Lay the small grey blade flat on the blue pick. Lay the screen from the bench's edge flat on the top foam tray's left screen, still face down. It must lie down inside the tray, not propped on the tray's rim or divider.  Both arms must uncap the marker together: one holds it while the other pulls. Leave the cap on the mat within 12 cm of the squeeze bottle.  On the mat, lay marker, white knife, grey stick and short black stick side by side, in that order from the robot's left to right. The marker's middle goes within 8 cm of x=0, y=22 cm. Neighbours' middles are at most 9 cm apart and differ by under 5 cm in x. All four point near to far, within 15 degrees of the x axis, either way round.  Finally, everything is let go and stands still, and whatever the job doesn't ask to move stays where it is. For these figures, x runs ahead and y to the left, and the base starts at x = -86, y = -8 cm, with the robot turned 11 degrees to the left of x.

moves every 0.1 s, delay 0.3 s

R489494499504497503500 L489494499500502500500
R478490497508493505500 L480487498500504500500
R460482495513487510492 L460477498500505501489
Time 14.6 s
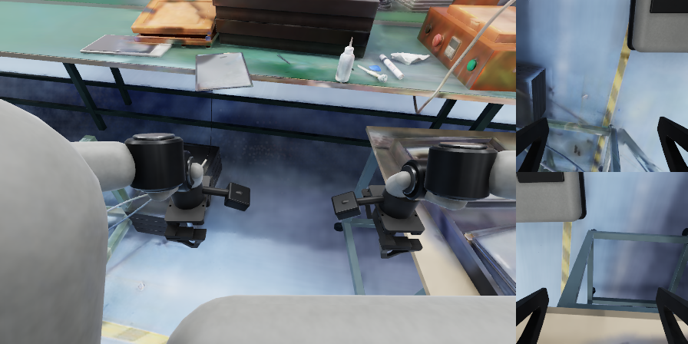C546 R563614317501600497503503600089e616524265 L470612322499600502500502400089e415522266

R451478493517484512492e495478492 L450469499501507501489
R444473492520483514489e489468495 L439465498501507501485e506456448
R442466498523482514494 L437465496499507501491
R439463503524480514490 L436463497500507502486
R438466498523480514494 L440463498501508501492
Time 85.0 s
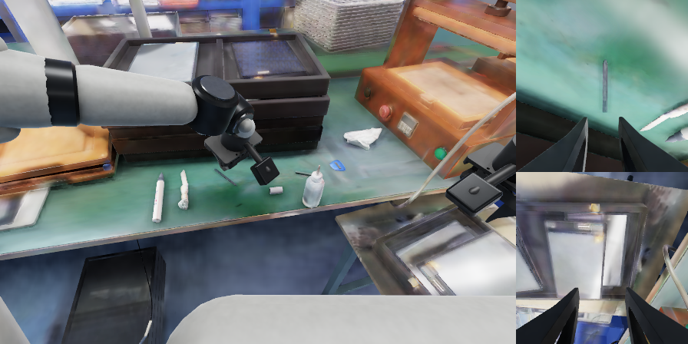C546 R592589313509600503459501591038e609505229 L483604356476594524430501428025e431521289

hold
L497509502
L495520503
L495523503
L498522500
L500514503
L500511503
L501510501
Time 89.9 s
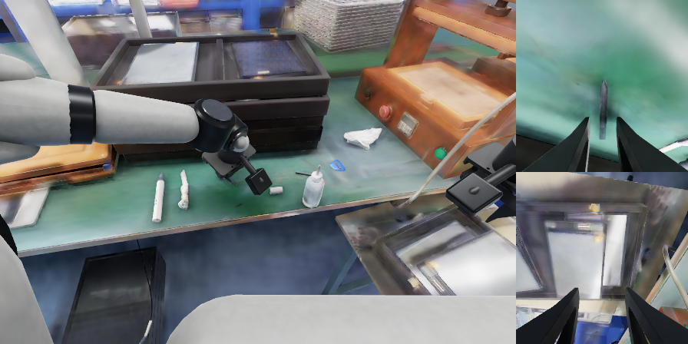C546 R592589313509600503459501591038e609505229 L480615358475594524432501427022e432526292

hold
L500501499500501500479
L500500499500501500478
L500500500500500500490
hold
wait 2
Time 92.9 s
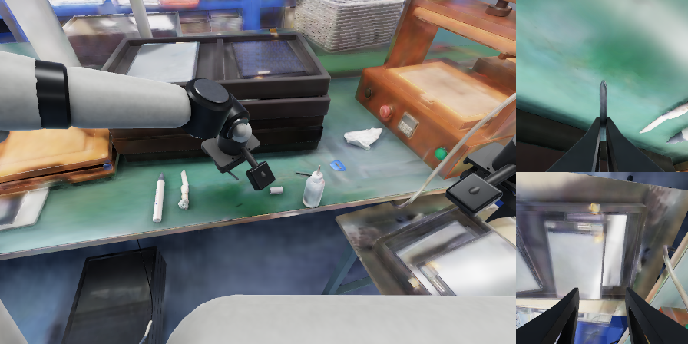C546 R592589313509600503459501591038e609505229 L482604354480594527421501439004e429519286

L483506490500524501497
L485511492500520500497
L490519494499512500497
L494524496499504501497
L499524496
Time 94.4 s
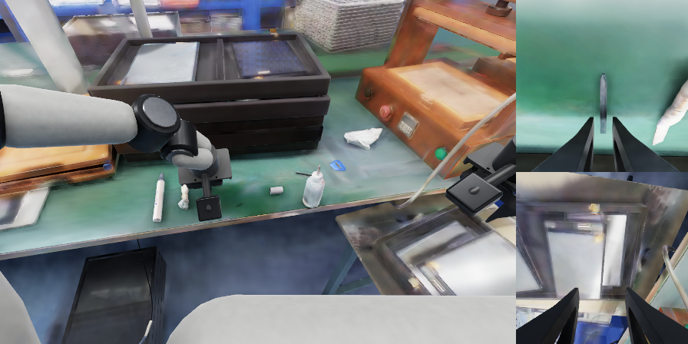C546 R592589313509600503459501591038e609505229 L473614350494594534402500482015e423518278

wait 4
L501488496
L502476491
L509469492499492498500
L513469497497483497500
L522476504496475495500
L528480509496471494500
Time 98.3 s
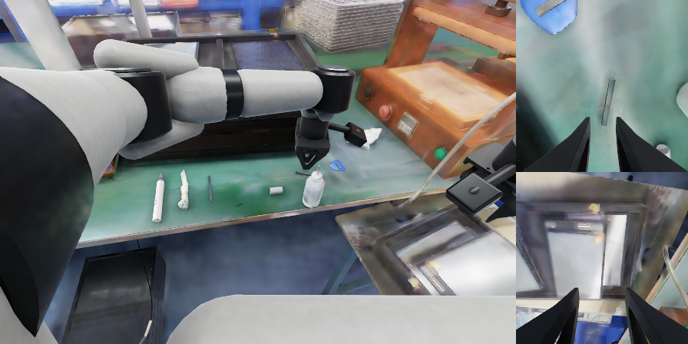C546 R592589313509600503459501591038e609505229 L530611360500600500489500401021e465538310

L502508498
L501506498
L500504498
L501502498500500500480
L501502498500500500480
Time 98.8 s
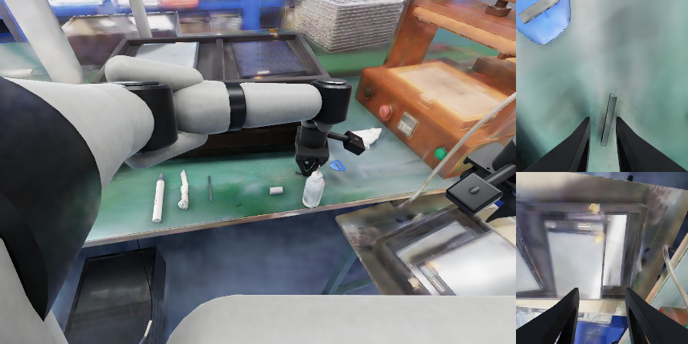C546 R592589313509600503459501591038e609505229 L530615360500600500489500401021e466541310

L501502498500501500492
L501501498
L500501498
hold
L500493498
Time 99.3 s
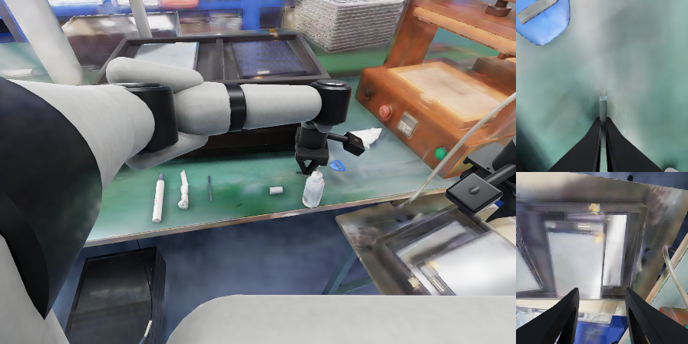C546 R592589313509600503459501591038e609505229 L530615360500600500489500401004e466540310

L500485498
L500473499
L498464501
L498468501
L499473502
L498485500
L498491501
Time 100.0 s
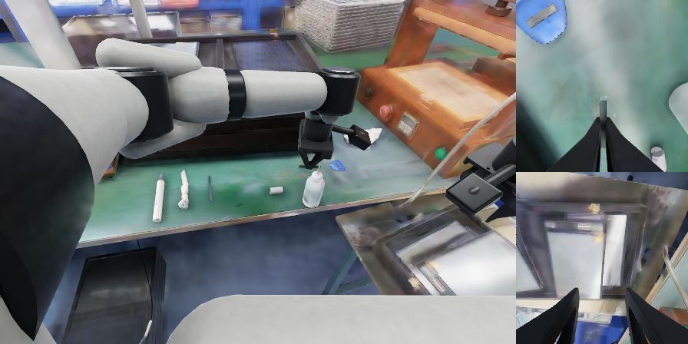C546 R592589313509600503459501591038e609505229 L531606359499600501487501401004e466536310

L499494501
L500494501
L500494501
L499495501
L499497500
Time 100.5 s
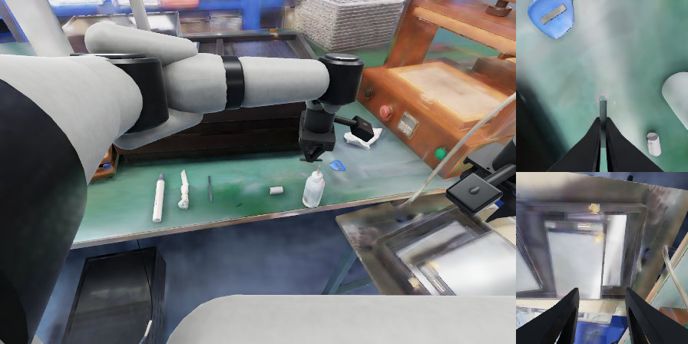C546 R592589313509600503459501591038e609505229 L531603359499600501487500401004e465533310

hold
L501498500
hold
hold
hold
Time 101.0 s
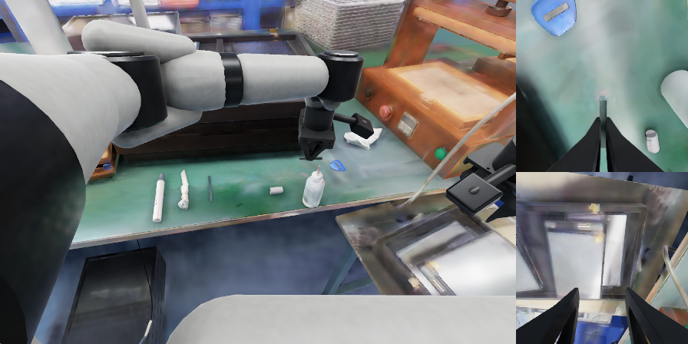C546 R592589313509600503459501591038e609505229 L531602359499600500488500401004e463532309

L498489498
L494479497500501499497
L475480494500510500497
L456489491500518500497
L448501491500524501497
L449509493500527502497
L455512494500529502497
L458512495500529501497
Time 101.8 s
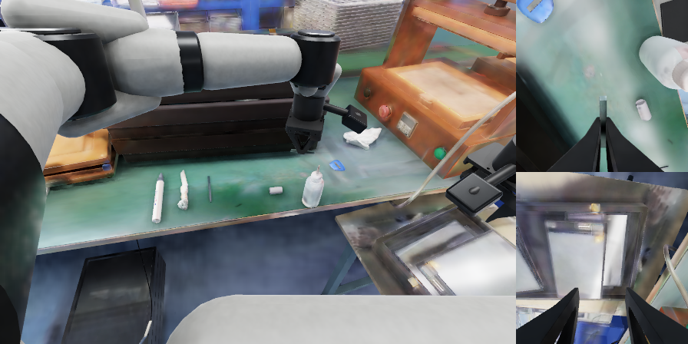C546 R592589313509600503459501591038e609505229 L519595355502600500464501407004e451526304

L460514495500530501497
L461517494500530501497
L463517494500530501497
L462516495500530501497
L467518496500526500497
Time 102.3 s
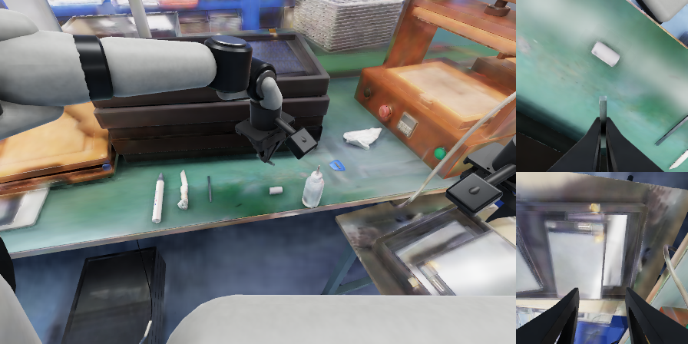C546 R592589313509600503459501591038e609505229 L501599352501600501419501441004e435524294

L472519498500522499497
L484524498499513500497
L493527499499504500497
L500524499
L503520498
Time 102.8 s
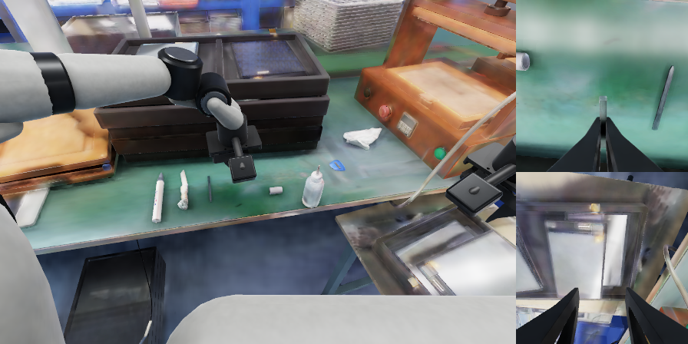C546 R592589313509600503459501591038e609505229 L486607350500600501402500479004e430526291

L502512498500501500514
L501507498500500500512
L501504498499500500510
L501504498
L501504497
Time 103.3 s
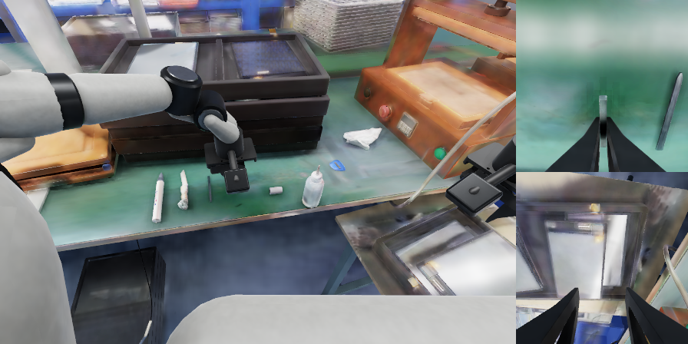C546 R592589313509600503459501591038e609505229 L486613351500600501402500479014e430530292

L501504497
L500503497
L501502498
hold
hold
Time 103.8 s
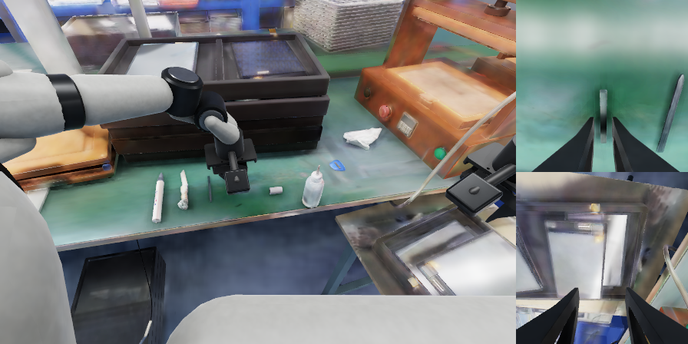C546 R592589313509600503459501591038e609505229 L486614351500600500402500479015e430530292

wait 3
L500488500
L500476500
L502463490501500500508
L505456479502500501508
L509461463501500501519
L511469451501499501516
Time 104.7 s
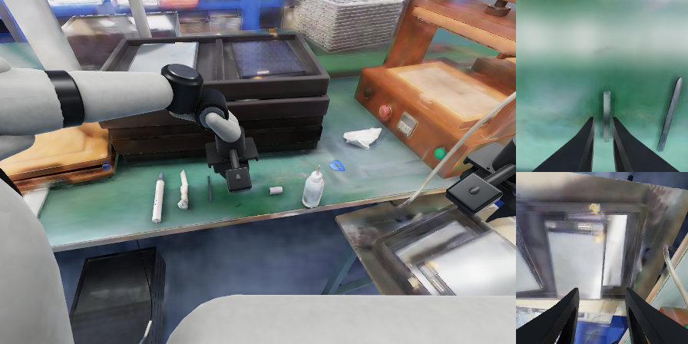C546 R592589313509600503459501591038e609505229 L488608348501600499402501480018e429527290

L512473449500499501521
L511473454501499501514
L507478467501499501513
L504485475501499502507
L500491490
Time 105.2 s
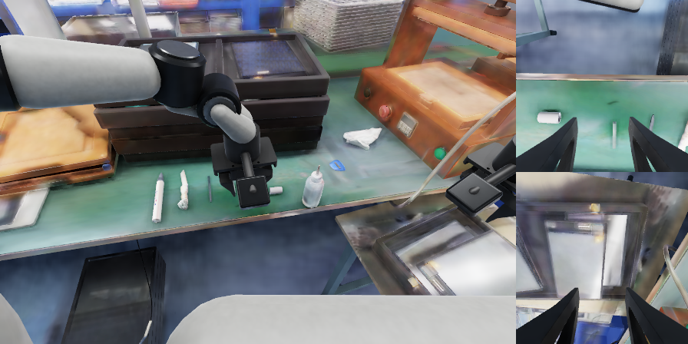C546 R592589313509600503459501591038e609505229 L496594326501600500402501481048e425515279

L498495496
L497497500
L497498501
L497498501
L497498500
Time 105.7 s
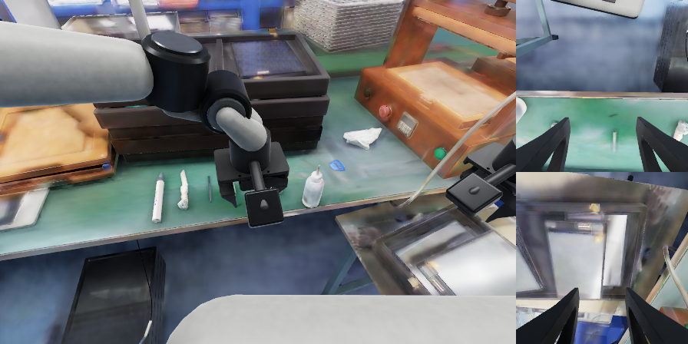C546 R592589313509600503459501591038e609505229 L498590319501600501402501481054e424511275

L498498500
L499498500
hold
hold
hold
hold
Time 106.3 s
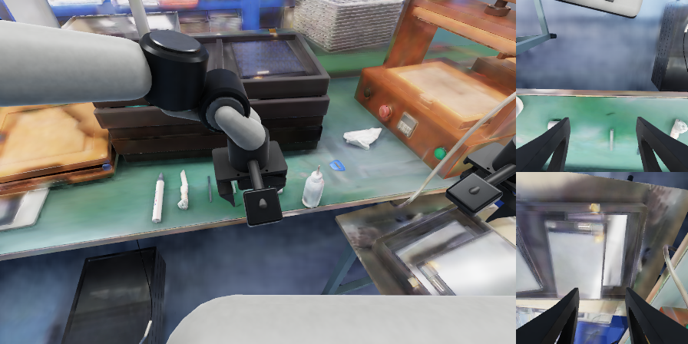C546 R592589313509600503459501591038e609505229 L497590319500600501402500480054e424511274

hold
hold
hold
hold
hold
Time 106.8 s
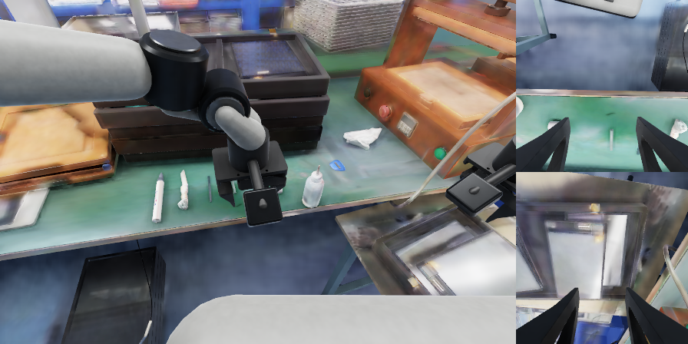C546 R592589313509600503459501591038e609505229 L497590319500600501402500480054e424511274

hold
hold
hold
hold
hold
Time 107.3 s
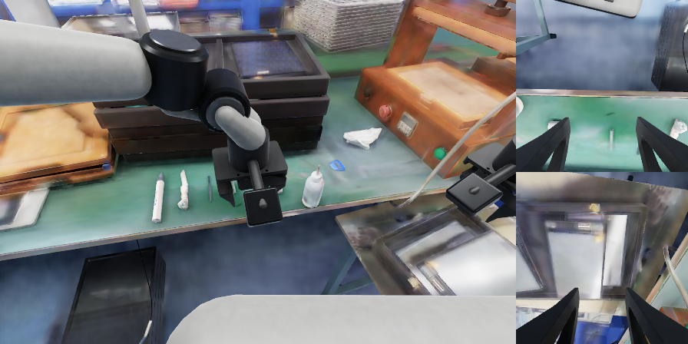C546 R592589313509600503459501591038e609505229 L497590319500600501402500480054e424511274

done
